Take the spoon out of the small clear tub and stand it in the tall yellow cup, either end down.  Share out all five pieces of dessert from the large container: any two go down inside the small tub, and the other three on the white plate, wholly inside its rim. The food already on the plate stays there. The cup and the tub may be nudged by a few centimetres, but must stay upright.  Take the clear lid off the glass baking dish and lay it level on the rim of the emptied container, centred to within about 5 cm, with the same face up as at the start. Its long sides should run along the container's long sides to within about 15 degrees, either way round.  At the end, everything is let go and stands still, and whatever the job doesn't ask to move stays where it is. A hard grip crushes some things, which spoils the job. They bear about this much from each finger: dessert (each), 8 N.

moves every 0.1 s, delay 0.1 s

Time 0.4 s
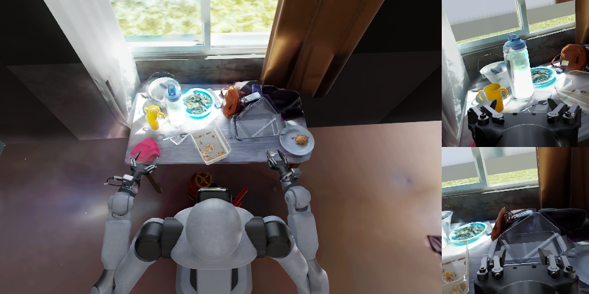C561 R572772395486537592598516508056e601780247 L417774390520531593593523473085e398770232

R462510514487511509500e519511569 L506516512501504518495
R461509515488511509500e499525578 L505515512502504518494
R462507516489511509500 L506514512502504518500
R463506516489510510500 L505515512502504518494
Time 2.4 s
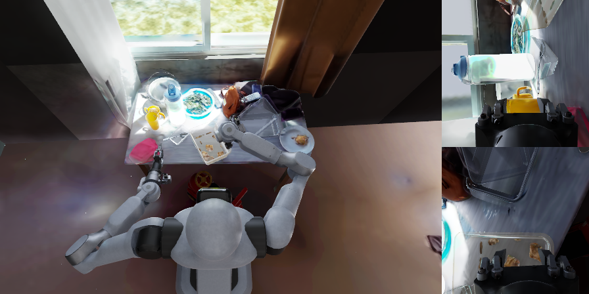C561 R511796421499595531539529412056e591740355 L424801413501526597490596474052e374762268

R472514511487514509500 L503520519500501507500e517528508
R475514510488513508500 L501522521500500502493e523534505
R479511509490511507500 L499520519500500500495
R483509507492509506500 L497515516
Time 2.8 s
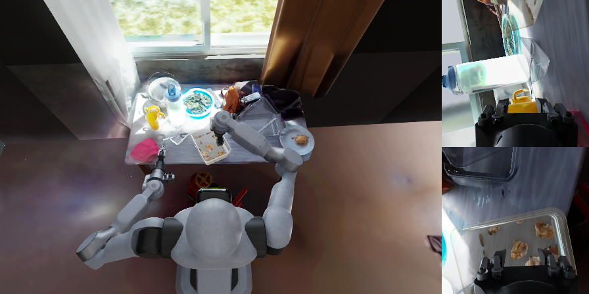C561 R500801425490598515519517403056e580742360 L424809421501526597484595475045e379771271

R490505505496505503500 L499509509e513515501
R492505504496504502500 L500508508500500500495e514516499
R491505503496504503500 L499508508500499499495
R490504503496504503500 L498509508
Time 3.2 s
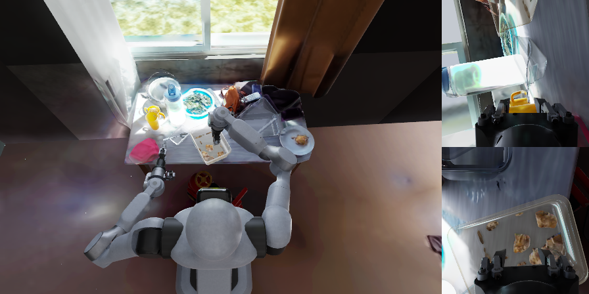C561 R496803426488599511514512402056e575744361 L425812424501526597484595475041e383775273

R493504503497504503500 L500506507
R493503502497503503500 L500506506
R493504502497503502500 L500505506e510510500
R492503502497503502500 L500505506e511511500
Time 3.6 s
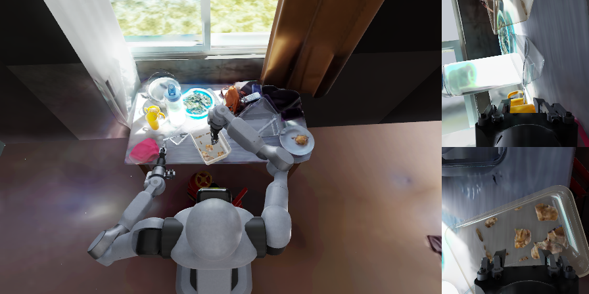C561 R494804427485599508509509401056e572745361 L425814427501525597484596475040e385778274

R493503501497503502500 L499506505
R497502501498502501500 L499504503
hold
hold
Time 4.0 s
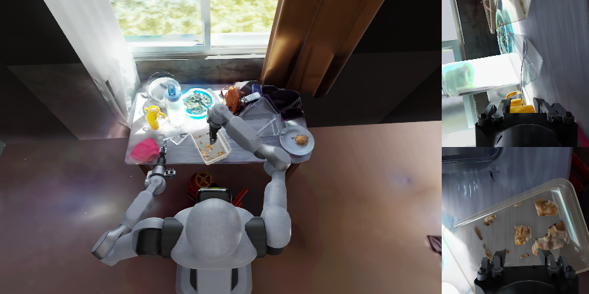C561 R492805428484598506506507400056e570746361 L424815428501525597484596475040e388781275

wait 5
R500513500501499501491 L500504512500500500490
R500526499502497501491 L500508524500499500490
R500534497501496500493 L499508526500499500484
R500530498501497500500e495526490 L499506520500499500489
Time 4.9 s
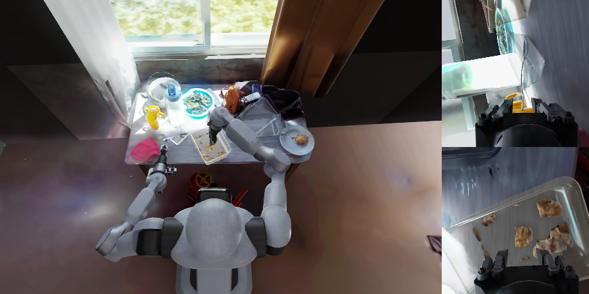C561 R492813428482598507509508401048e570750360 L425818435501525597485596475028e390783279

R500521499e494522491 L498504512500499500493
R497518497 L500503508500500500491
R498515501 L500502506499500500492
R499515501 L499501505500500500494
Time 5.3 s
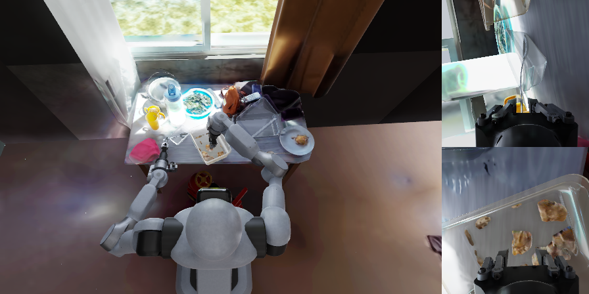C561 R491821427482598507510509401048e568756357 L425819439500526597485595474016e392784283

R501509501 L500499503
R500506501 L500501501500500500485
R500507501 L500500501500500500485
R500508500 L499500501500500500492
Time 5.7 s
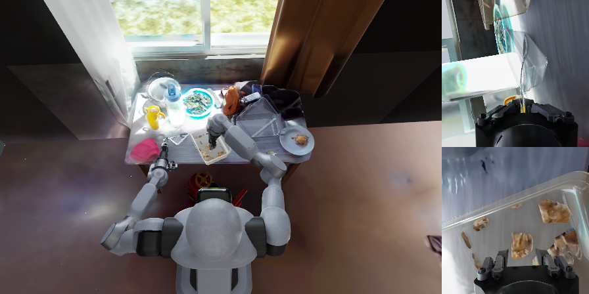C561 R491824427482598507510509401048e567758357 L425819440500526597485596475004e393785284

R500508501
R499508501e495508496
R499508501e495508496
R499505499
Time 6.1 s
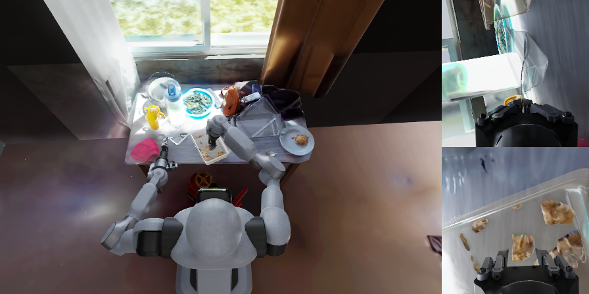C561 R490827427482598507510509401048e566760356 L425819440500526597485596475004e393785284

R501502501
R501500501501499499485
R501500501501499499485
R501500501501500500489
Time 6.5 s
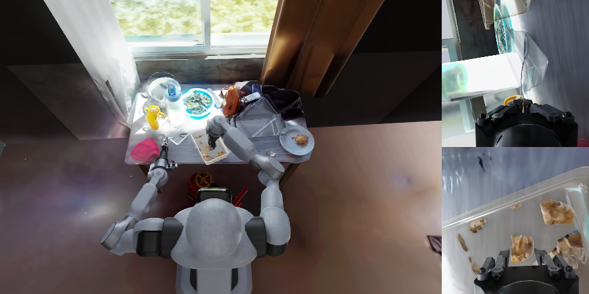C561 R491827428482598507510509401036e566760356 L425819440500526597485596475004e393785284

hold
hold
hold
hold
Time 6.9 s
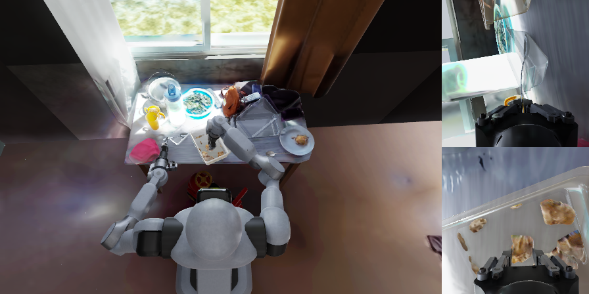C561 R491827427482598507511509401035e567759356 L425819440500526596485595474004e391783284

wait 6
R502487499 L499482499500500500507
R504475498 L498465499
R503461500 L499450500500500502500
R502456500 L502445500500500503500
R501452500 L506440502499500506500
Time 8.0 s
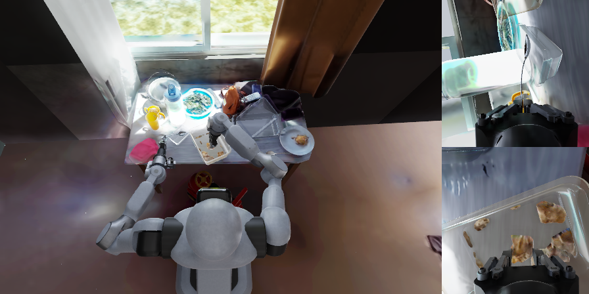C561 R492815427483598507510509401035e569755358 L423806439499529596483594471004e388780285

R501450500 L508439503498500509500
R500469501 L508457503500501506500e496494512
R501489502 L506480502e502502503
R501502498 L503499499
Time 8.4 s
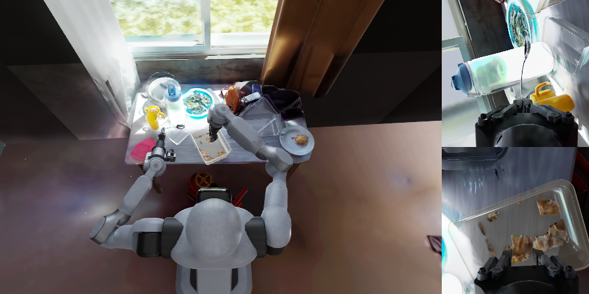C561 R492802427482598508510510401035e572746361 L425791440496531595475592469004e384776290

L502498499
L502497500
L502497500
L502498500
L501498500
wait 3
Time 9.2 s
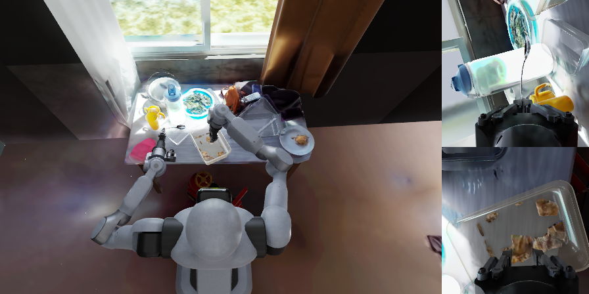C561 R493802427482598508511510401035e574746360 L425791440496531595475592469004e384775291

hold
R513500501503500500500 L497486501496499507500
R527500502505501500500 L493471503493498513500
R522500503504501500500 L496469505497499510500
R521498503505501501500 L494474505496499510500
R526497502507502501500e524515485 L490479504492499514500e497488525
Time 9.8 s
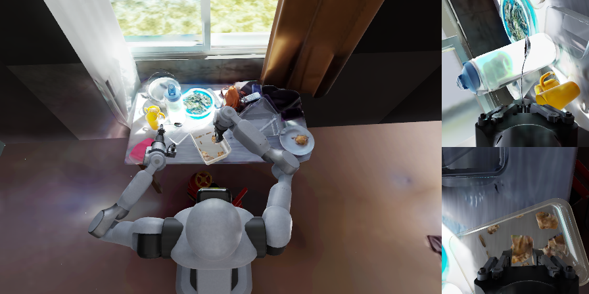C561 R503802427482597515509517402035e583749356 L422782440487540591460582458004e382770300

R537498504508503500500e530517480 L486466510493499517500e498485532
R532498501507502501500 L485470511492498517500
R532497502508502501500 L484475513491498517500
R535497503508502501500 L483477515492498516500
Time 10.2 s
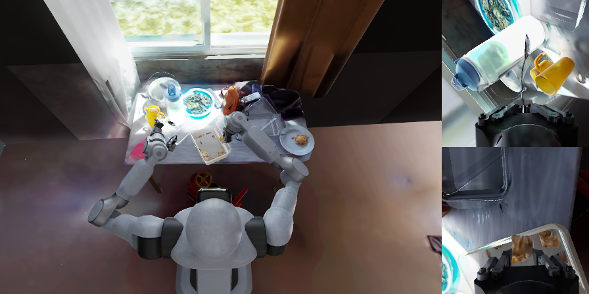C561 R518802428483595526505527404035e594753348 L415771444474545585443564449004e382764312

R534498503508502501500 L482480519492498516500
R534498503507502501500 L481483521491498517500
R533498501507501501500e521514475 L481485523491498517500
R534497502508502501500e520515473 L481487524491497516500
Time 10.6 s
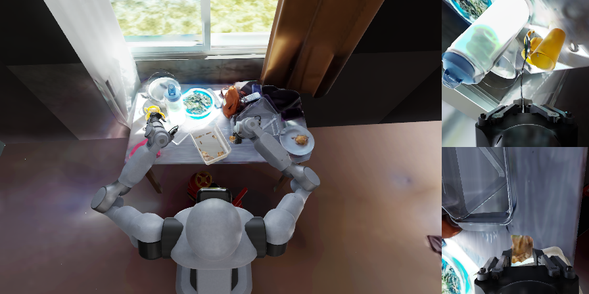C561 R532802429483592536502537407035e605757338 L408764452461547579431542441004e386758325

R534498502508502501500 L478492526492497514500
R535498503507502500500 L477495527493498512500
R534498504507502501500 L474498527494498511500
R534499505507502501500e513514472 L475499527494498511500
